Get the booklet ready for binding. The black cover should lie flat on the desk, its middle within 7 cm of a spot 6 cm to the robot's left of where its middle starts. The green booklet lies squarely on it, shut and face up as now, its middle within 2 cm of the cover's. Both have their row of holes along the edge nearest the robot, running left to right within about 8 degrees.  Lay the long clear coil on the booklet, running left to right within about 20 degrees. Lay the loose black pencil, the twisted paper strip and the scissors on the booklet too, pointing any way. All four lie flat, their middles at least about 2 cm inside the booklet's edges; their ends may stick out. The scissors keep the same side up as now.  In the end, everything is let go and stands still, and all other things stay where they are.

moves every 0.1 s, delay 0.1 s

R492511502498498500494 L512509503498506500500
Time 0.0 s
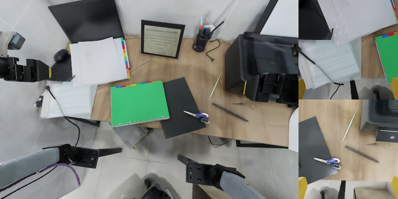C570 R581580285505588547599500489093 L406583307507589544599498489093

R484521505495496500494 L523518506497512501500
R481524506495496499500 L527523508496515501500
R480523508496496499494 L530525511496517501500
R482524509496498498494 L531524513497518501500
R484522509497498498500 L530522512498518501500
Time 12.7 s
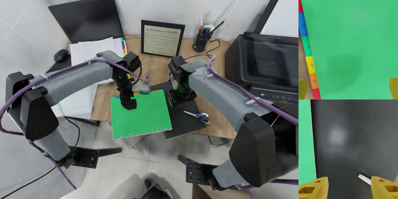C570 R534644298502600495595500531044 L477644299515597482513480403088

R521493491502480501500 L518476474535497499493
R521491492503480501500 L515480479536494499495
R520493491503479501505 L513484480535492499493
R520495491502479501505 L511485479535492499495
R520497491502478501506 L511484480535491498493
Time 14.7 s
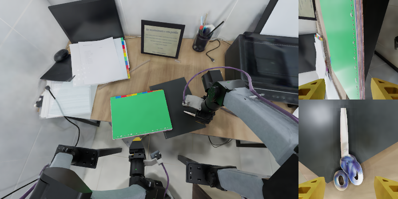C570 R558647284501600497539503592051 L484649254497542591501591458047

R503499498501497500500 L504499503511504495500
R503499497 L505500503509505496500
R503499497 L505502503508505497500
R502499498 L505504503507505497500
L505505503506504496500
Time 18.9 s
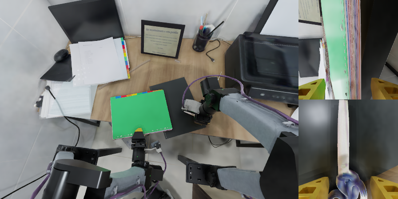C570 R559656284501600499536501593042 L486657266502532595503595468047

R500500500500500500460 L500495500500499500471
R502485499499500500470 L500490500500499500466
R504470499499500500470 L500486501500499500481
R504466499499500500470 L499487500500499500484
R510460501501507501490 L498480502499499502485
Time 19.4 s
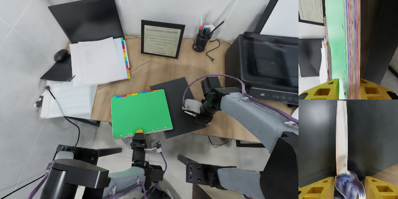C570 R560655284501600497536502593030 L486654267503531595505595469015

R516458500502515501490 L497473504498499502486
R523458499502521501490 L496465506498499502490
R526458499502525502490 L496462507498499503490
R525460498502525502490 L495461507498499504489
R524462497501525502490 L495461507498500504490
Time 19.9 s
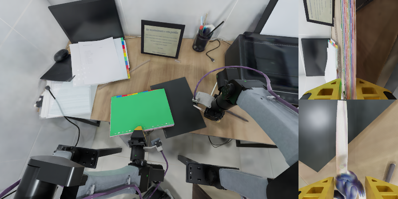C570 R569644286501600499554500584030 L487642269503530595507595470010

R515467497501520503490 L496467505498500504491
R514468497502519503490 L496458507500501505491
R515467497502520503490 L497451509503501506491
R513468498503518503490 L499451508504502505491
R514466500503519503490 L501445509505502504491
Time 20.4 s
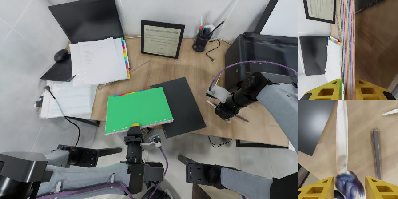C570 R579637286500600499573500568030 L485632271501537593507593463010

R514466499503520503490 L501442509505502503491
R512468499503519503490 L501445509506502504491
R513469498503520504490 L500457507506501503491
R512471498502519504490 L500470505506501504491
R512472498502518504490 L500479504506501504491
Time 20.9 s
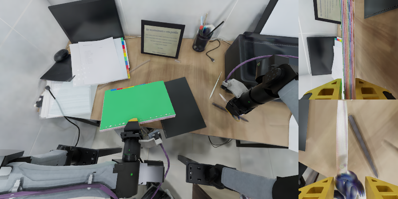C570 R587629286501600502587498550030 L485619273502537593507592463010

R505478499502513504490 L501481503506501503491
R502483498501511504490 L503481503506501501491
R500484498500510505490 L503481503506501500491
R502483500501511504490 L503483503506501500491
R503484501501510504490 L502486503506501500491
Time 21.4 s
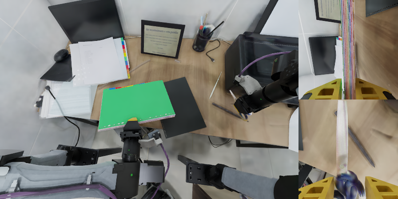C570 R592624286501600504593498537030 L485618273501537593504593463010

R501486500501509504490 L501490502504501500491
R501486500501509504490 L500494501
R501486500501509504490 L500496501
R500486500501508503490 L500498500
R498488500501506503490
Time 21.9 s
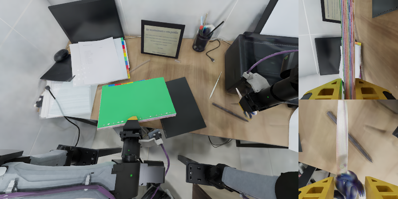C570 R596622287500600504596498528030 L485615274502533594503594467010

R495490500501504503490
R495491500501503503490
R495491501501502503490
R495491501501502503490
R496492501501502503490
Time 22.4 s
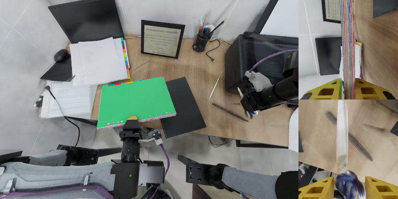C570 R596620287500600504597499526030 L485614274502532595503595467010

R496496500
R497498499
hold
hold
hold
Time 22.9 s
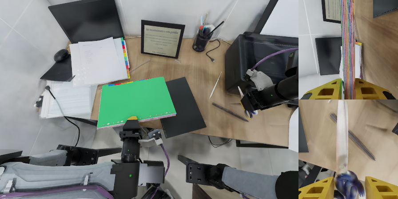C570 R594619286497600505597502524030 L485614274502532595503595467010

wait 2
L503494502500504500491
L505488504501508500491
L507483506502511500491
L510482507502513500491
L516483508503515500491
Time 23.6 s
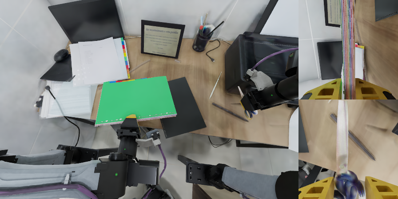C570 R594619286497600505597502524030 L485610275509533594501594467010

L520485507503516500491
L523486507504518499491
L527486506504520497491
L530487506505523495491
L534485507506525492491
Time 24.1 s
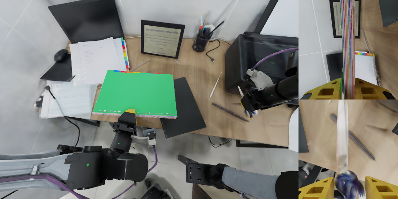C570 R594619286497600505597502524030 L485606279523529593490596473010

L538484507507528489491
L541482506508531487491
L544478506508534485491
L546474504508536483491
L546469501506538481491
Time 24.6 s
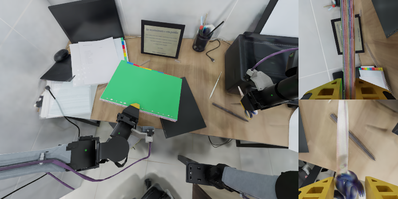C570 R594619286497600505597502524030 L489611285542527587479596481010

L545466497504539481491
L545466493502541482491
L544466490501542483491
L543464488501543482491
L544462487502544482491
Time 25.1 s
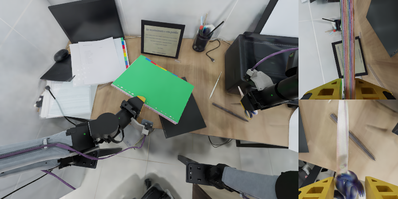C570 R594619286497600505597502524030 L494613292564531570474595482010

L545459488503544482491
L548457488503545482491
L548455487504544482491
L545455485505542482491
L539457482506539483491
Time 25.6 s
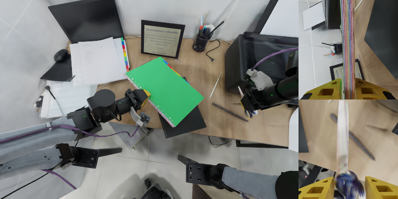C570 R594619286497600505597502524030 L500614296583534545472594481010

L533461480506532484491
L529463481506530485491
L528464483506529485491
L528464487506530486491
L526465489506530486491
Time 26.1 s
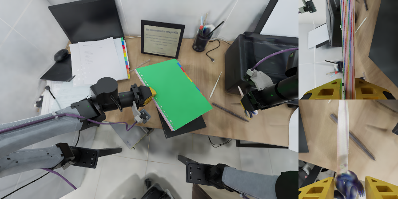C570 R594619286497600505597502524030 L505612296591532527472594484010

L523466486506526486491
L520468482506523486491
L518470480506520486491
L517470482506519487491
L516470484507517487491
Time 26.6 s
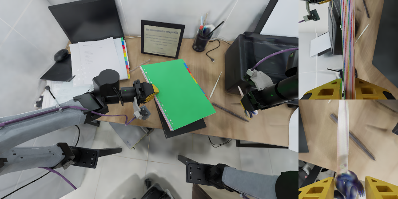C570 R594619286497600505597502524030 L507611297593531518472595485010

L516471484507517487491
L515471485506516487491
L512471485506514487491
L510471487507512488491
L507473489507510489491
